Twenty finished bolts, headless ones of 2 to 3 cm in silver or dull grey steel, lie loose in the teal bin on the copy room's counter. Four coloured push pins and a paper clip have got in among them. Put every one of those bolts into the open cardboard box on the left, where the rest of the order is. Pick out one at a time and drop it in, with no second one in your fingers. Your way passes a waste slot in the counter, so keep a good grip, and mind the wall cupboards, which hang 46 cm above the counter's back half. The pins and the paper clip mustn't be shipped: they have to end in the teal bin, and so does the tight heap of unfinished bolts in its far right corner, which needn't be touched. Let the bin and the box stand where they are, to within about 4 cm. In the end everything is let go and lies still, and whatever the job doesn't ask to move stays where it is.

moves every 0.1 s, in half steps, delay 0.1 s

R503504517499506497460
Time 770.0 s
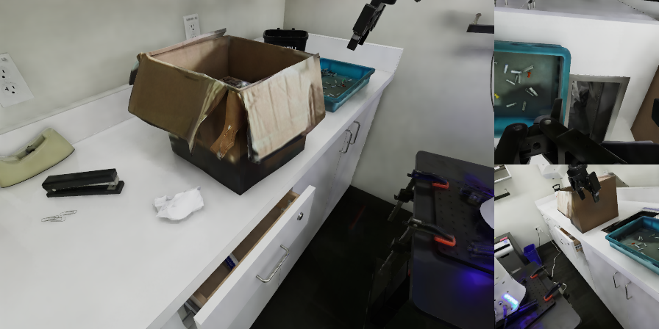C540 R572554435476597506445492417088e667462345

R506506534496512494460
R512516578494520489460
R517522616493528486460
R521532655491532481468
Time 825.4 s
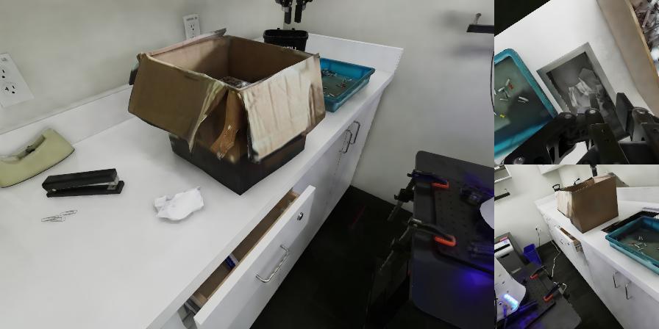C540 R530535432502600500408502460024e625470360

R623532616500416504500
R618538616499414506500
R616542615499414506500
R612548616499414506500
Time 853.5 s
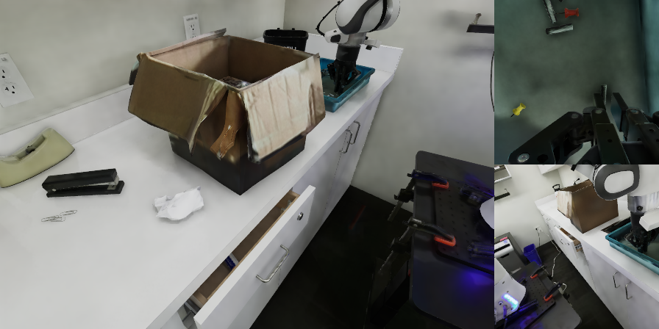C540 R587606482500600500560500420014e626481386

R497512501
R497512501
R497510501
R497510503
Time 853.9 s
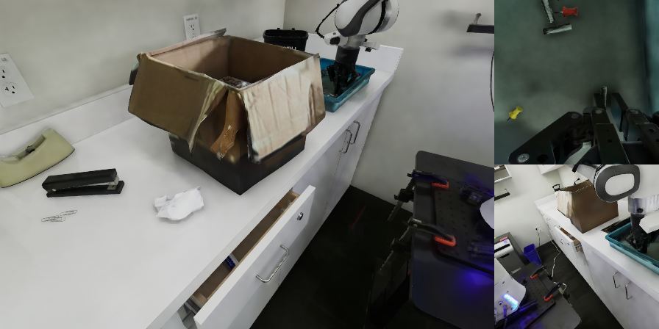C540 R587607482500600499560499420014e626482387

R497508503
R497508503
R497508503
R497508501502500501486
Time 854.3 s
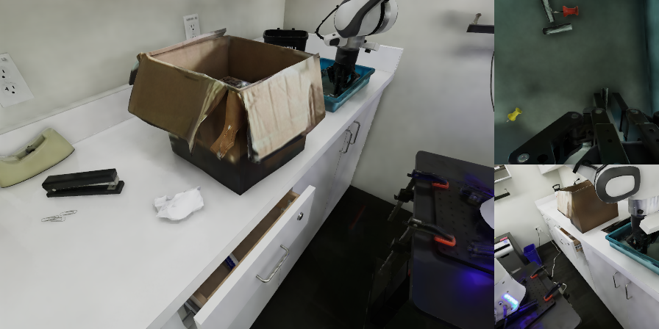C540 R587608482500600499560499420014e625483387

R497508501502500501486
R497508501502500501488
R500508500500500500495
R500500500500500500495
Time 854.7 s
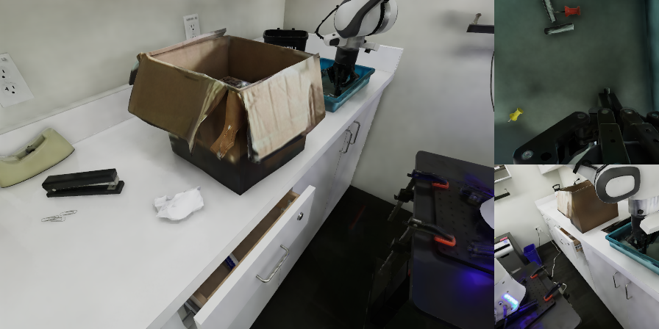C540 R586608483500600499560499420005e625483387

R498490499500500500495
R497468497
R494444493
R486414483
R480388467
R478394457
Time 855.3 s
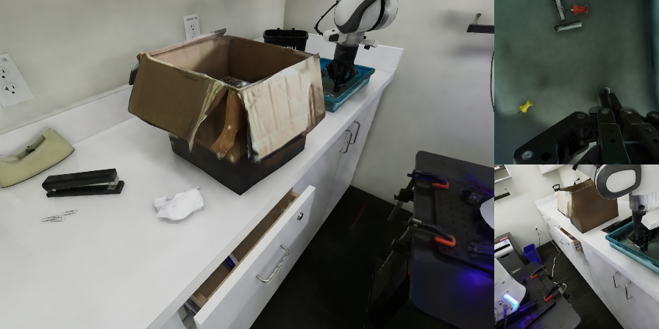C540 R584604483499600500561501421005e626482386

R482408454
R493440462501504494495
R507466470499504493495
R516484474500504491495
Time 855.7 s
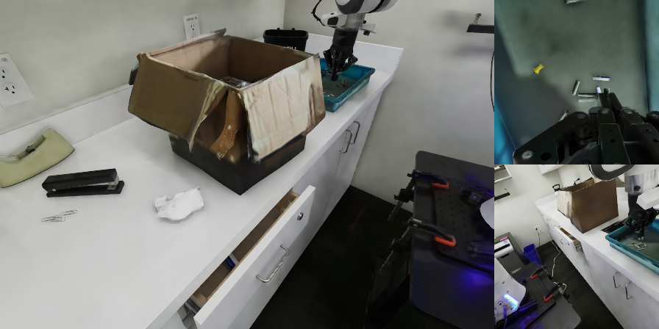C540 R579592480497600500562502421005e628478382

R521490479500504491495
R521488479500504491495
R518488480499506493495
R514486480500504496495
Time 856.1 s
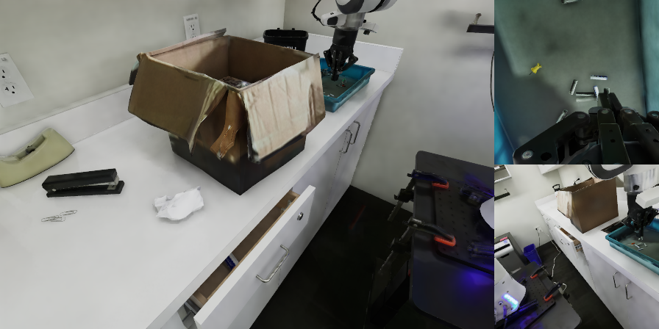C540 R580592480499600500562501421005e628477381

R509486484
R507490490
R505494494
hold
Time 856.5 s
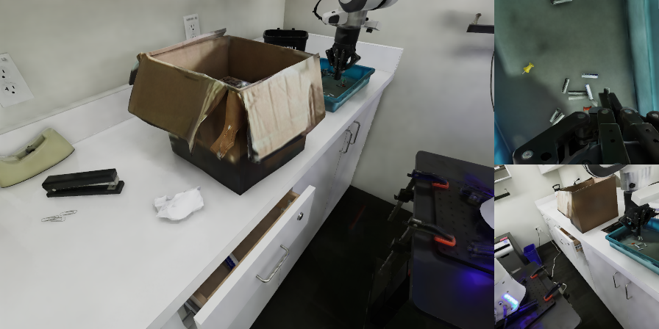C540 R581590477500600500560500420005e630476380

hold
R498504504
R497504505
R497502505
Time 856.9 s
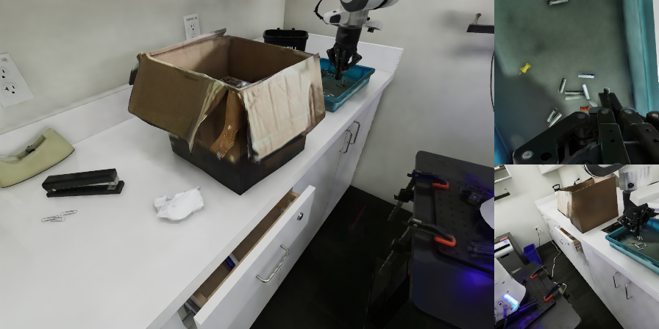C540 R581590477500600500560500420005e630475379

R497502505
R497502505
R497502505
R497502505
R497502505
R496486505
R494470504
R483432490
R472396476
R453364450
R438348429
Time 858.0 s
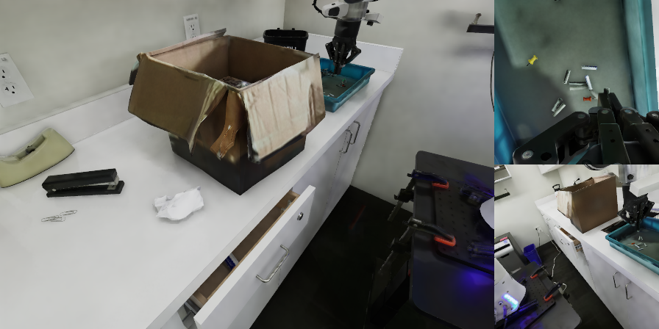C540 R578583476500600500561500421005e631474377

R422350411
R414358401
R408374394
R404386392
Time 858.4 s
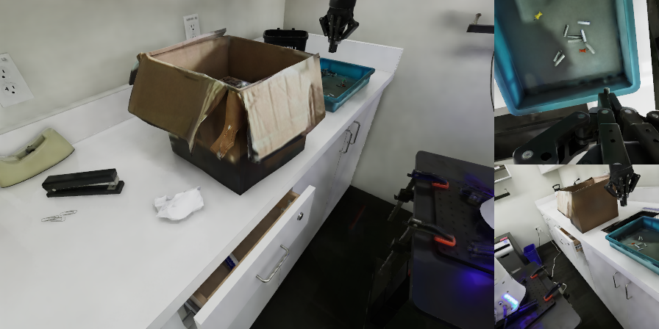C540 R566561464499600500561501421005e635469368

R399400389
R395408390
R391420388
R389426387
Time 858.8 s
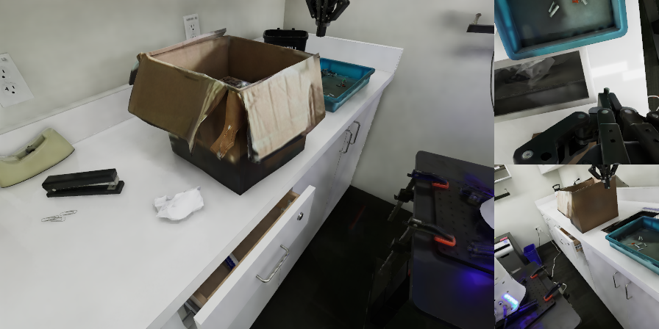C540 R549546447499600500561501421005e635467363

R385438385
R382446384
R377464386
R372478386
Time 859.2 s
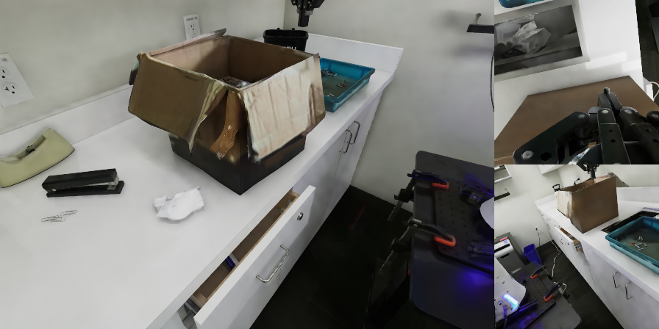C540 R532536427499600500561501421005e632467359

R370502389
R371518392
R386532408
R401540423
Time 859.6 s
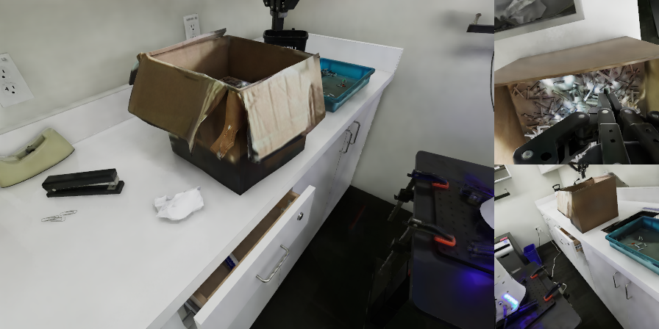C540 R514535408499600500561501421005e625470358

R427536449
R446530469
R466516489
R478506501
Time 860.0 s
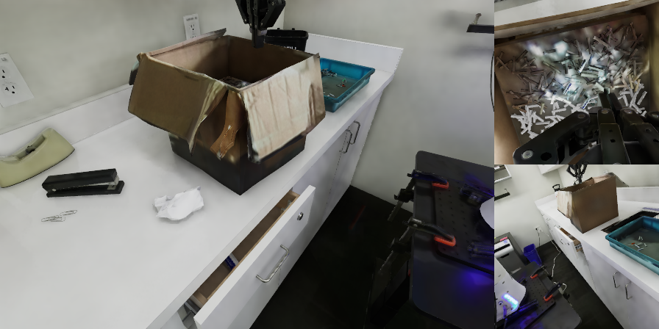C540 R504541398500600500561500421005e617473357

R485500504
R487498505
R490500502
R493502501
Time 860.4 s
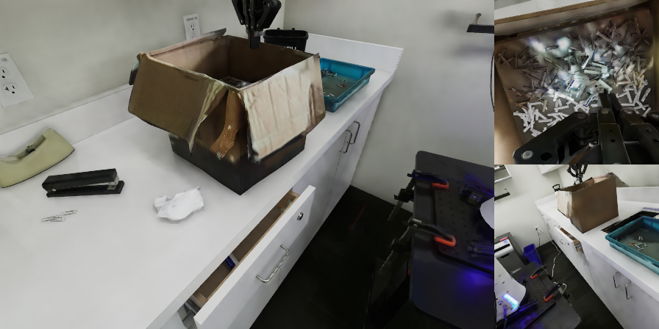C540 R502541398500600500561500420005e616474358

hold
hold
hold
R505498498
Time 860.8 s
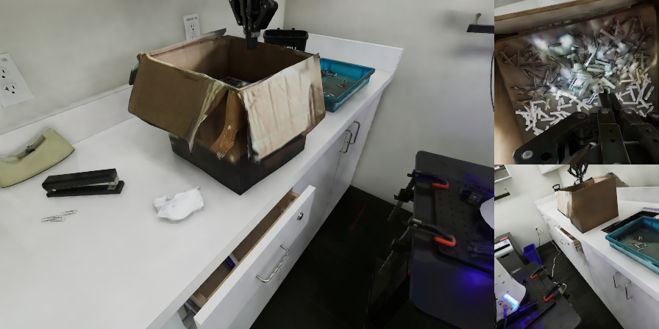C540 R501542399500600500560500420005e615475358

R505498498
R503498497
hold
hold
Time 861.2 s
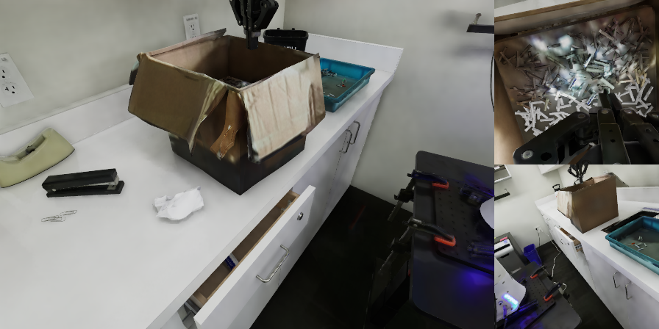C540 R501541399500600500560500420005e615475358

R503498499500500500517
R503498499500500500517
R513490510500500500516
R521482521500500500507
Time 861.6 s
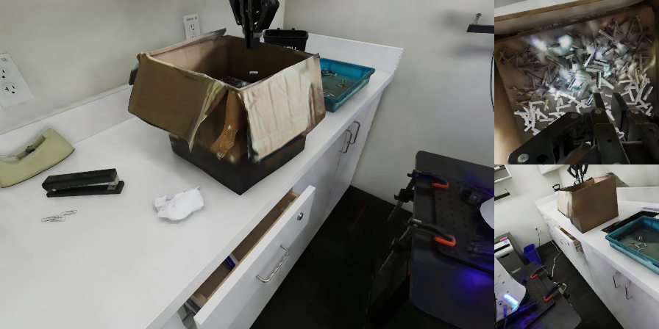C540 R502541399500600500560500420019e615475358

R547470550
R571458575
R597460604
R618468621
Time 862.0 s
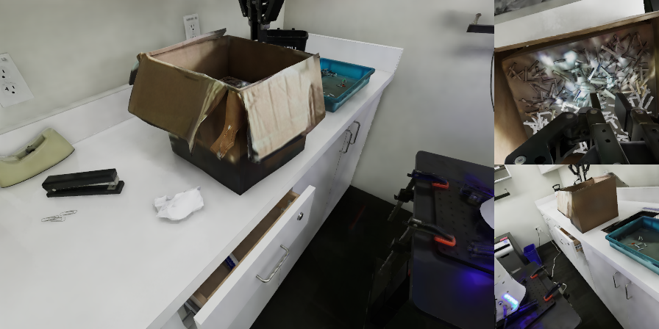C540 R507538406501600500559500419022e617474360

R628492628499492502500
R632514625497492501500
R628536619497492501500
R621552615497492503500
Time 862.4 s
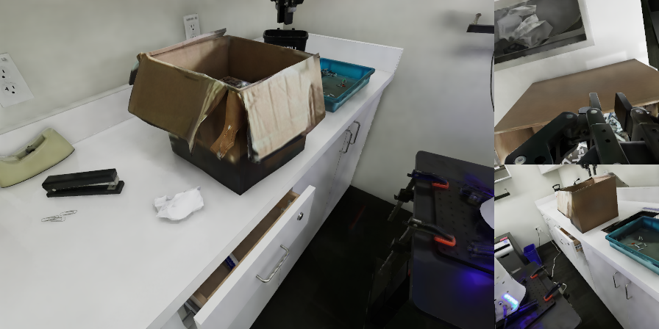C540 R524535428502600501558499419022e624471363

R614566612497492505500
R608576609499492506500
R601588606498492508500
R598594603498492508500
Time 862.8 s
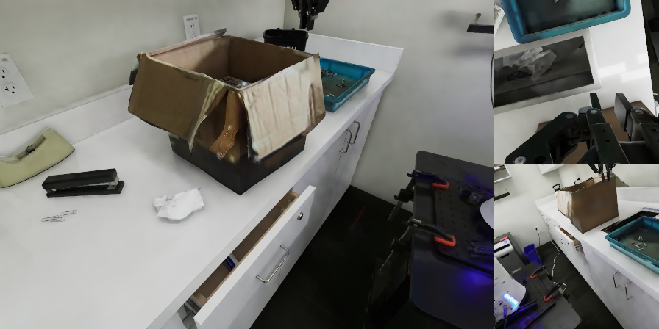C540 R542544448504600501559498419022e628470367

R591604599498492508500
R582614599496494509500
R575626596496494509500
R568636595498494508500
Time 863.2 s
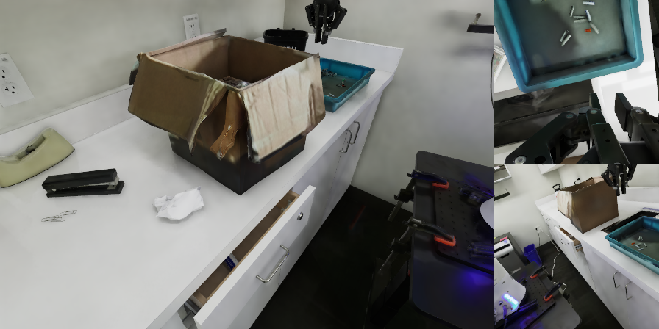C540 R558558464504600501560498420022e630472372

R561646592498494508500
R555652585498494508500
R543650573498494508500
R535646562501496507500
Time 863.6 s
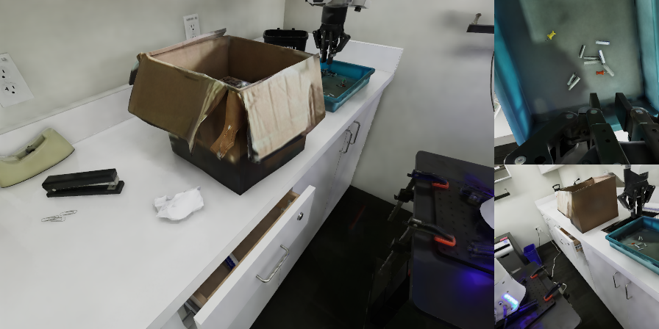C540 R569579478504600499561497421022e627477380

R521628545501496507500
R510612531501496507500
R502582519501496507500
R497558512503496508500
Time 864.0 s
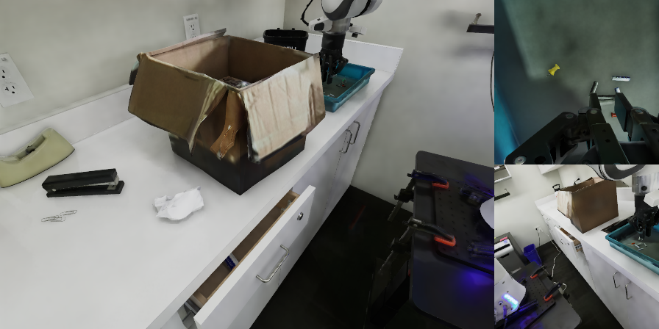C540 R574598485504600499561497421022e623484388

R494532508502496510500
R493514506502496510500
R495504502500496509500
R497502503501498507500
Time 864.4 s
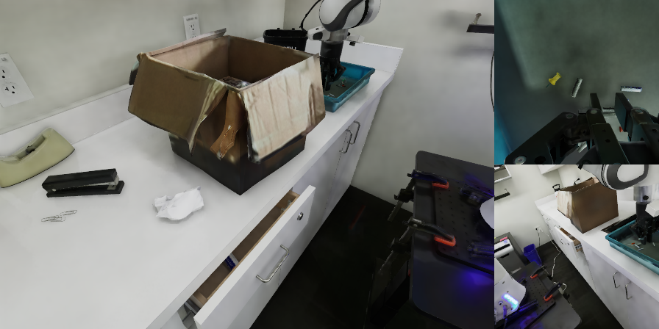C540 R574604486504600499561497421022e622487390

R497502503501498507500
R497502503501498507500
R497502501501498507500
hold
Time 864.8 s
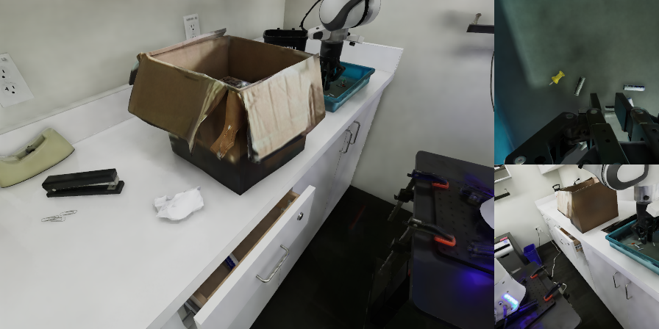C540 R573604486502600500562499421022e622487390

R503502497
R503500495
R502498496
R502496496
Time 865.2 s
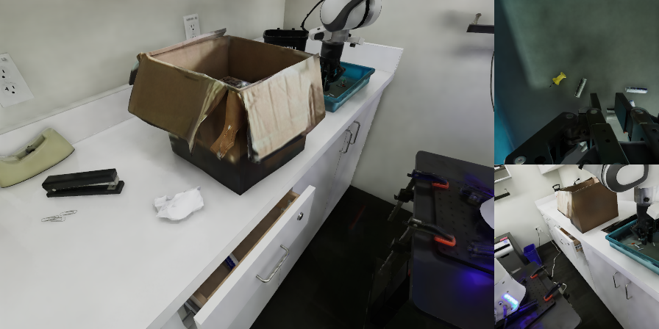C540 R573604486500600500562500422022e622487390

R500494496
R500494496
R497482503500520500509
R491470509500540500509
R482478525499558497507
R471490539499568497500
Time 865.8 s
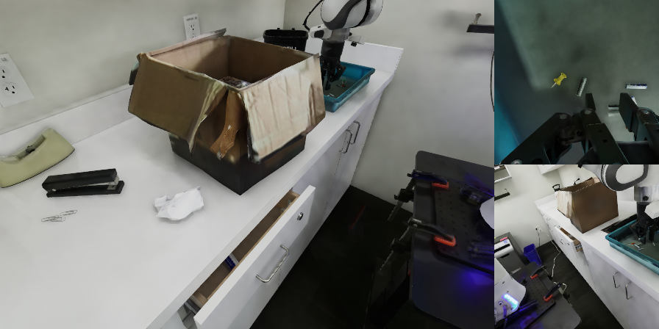C540 R573602487499600500555501416031e622486390

R471508535497552497487
R477526531498532495487
R485530524497518492490
R489526519497510492500
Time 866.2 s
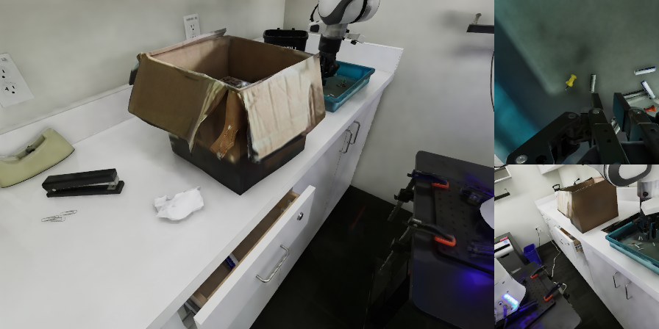C540 R570601490498600501535501406018e621488390

R490516517498508495500
R493510515498506495500
R494508513498506495500
R494508513498506495500
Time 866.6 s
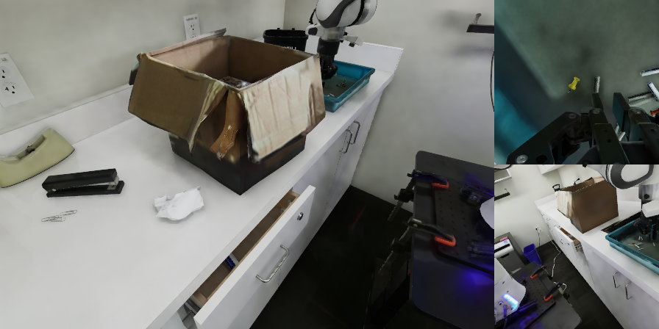C540 R570603490498600500534501406018e620489391

R492506512500506496500
R492504512
R494500508
R497498505
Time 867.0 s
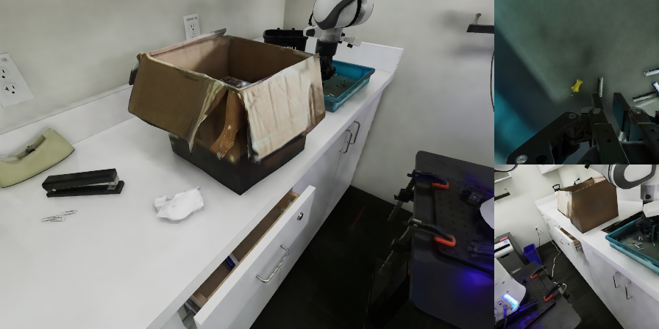C540 R569604491500600499531500405018e618491392

R501496503
R504496502
R504498500
R503498497
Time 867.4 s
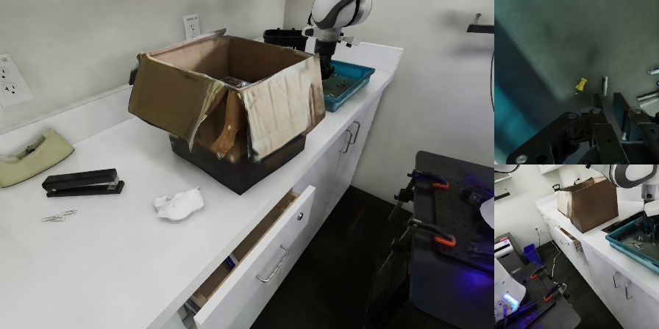C540 R569604492500600500531500405018e618492393

R502498496
R502500496
R502500496
R502500496
R502500496
R502500496
R502510496
R503520499
R500524500
R499526502
R498524504
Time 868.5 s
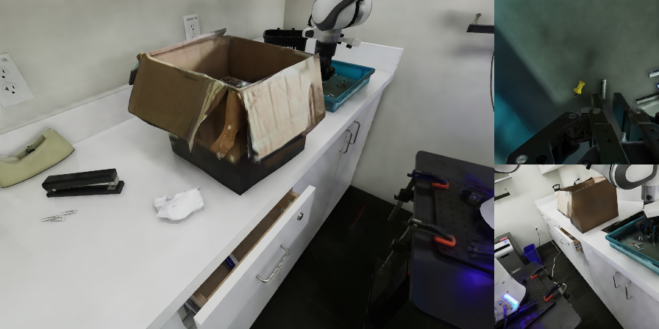C540 R569605492501600499531499405018e618492393

R496520505
R495518506
R494516508
R494516508503498503482
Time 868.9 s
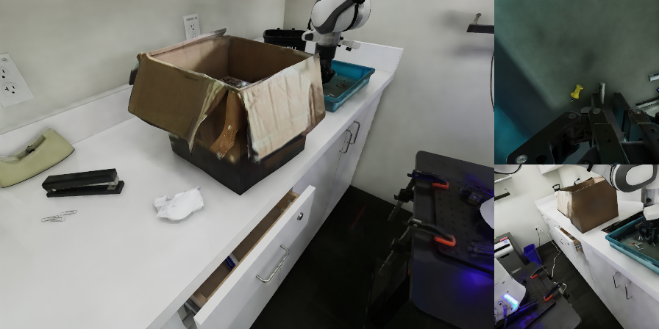C540 R570607491502600498531498405018e617493393

R494516508503498503482
R493514510503498503485
R493512510503498503495
R494494508503498503495
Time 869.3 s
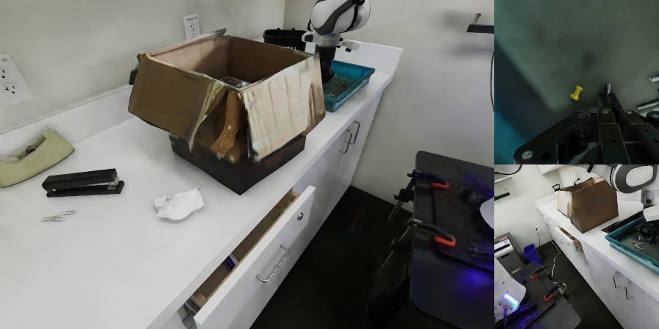C540 R570608491502600498531498405005e617493393

R494476508503498503495
R488434497
R484394486
R475354460
R467330438
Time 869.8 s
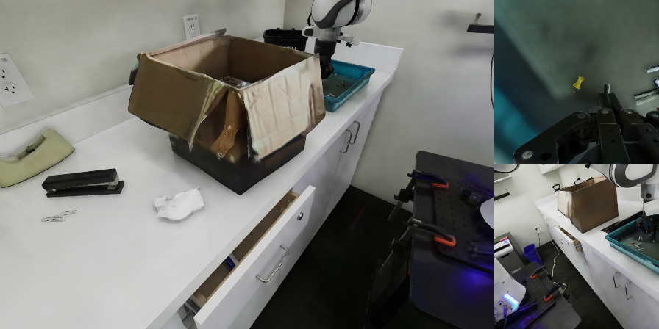C540 R568601491500600499531499405005e618491391

R457326416
R455334402
R452350390
R450366384
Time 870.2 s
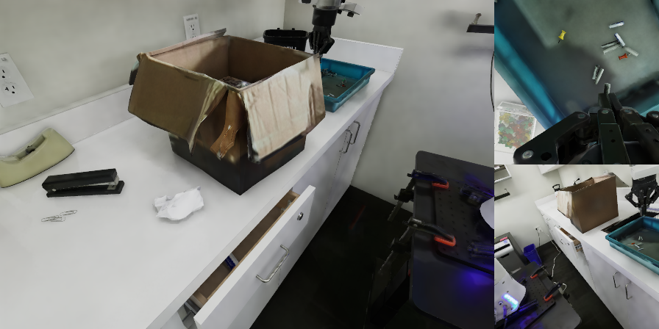C540 R560575481500600499532499405005e622481382

R444378377
R441386374
R434396371
R431402369
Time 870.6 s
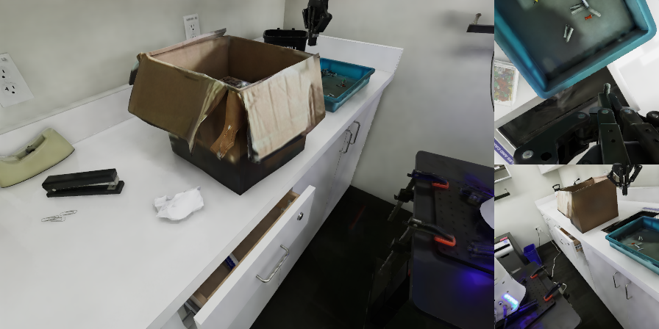C540 R549556463500600499532499405005e626474372

R423412365
R418418367
R412428367
R406436369
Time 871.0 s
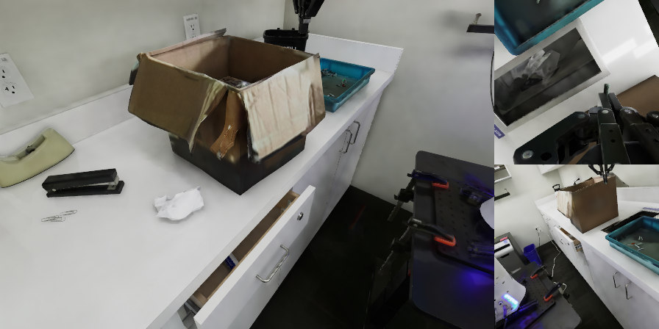C540 R536543441500600498532498405005e628470365

R399452370
R395466370
R392488375
R390506381
